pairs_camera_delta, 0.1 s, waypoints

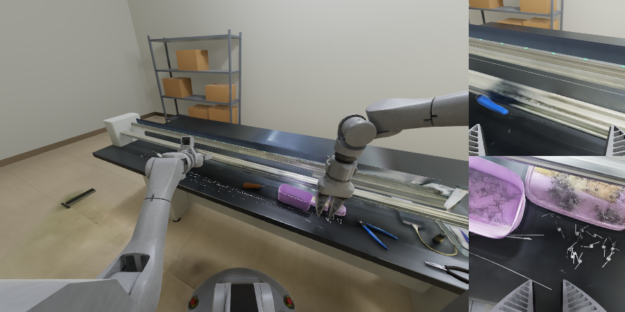R 335 215 643, 1 86 51, 97 12 -21, 26. L -185 -1 871, 2 -9 100, 100 0 -2, 119. Base. Camera 574, -1 -86 -50

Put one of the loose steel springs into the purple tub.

R: position x=+0 y=+0 z=+0 rotation rx=+0.1 ry=+0.1 rz=-0.2 grip=-1 | L: position x=+0 y=-1 z=+0 | base forward=+5 left=+1 turn_left=+0.2
